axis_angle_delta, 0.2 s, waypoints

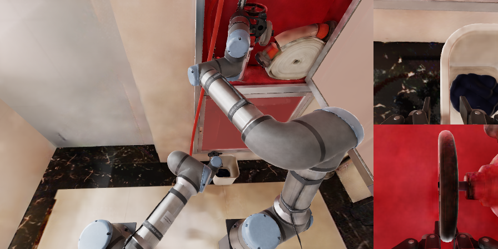R 787 -291 1254, 98 -22 0, 0 0 -100, 15. L 547 -248 180, 31 -5 -95, 1 -100 6, 40. Camera -87 -44 1570, 62 0 -79, -3 -100 -2

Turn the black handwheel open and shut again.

right position: 1.0 0.0 0.0; rotation: 0.00 0.00 -1.00 12.8; gripper: 0.0
left position: 0.0 0.0 0.0; rotation: -0.52 -0.50 -0.69 0.1; gripper: 4.0
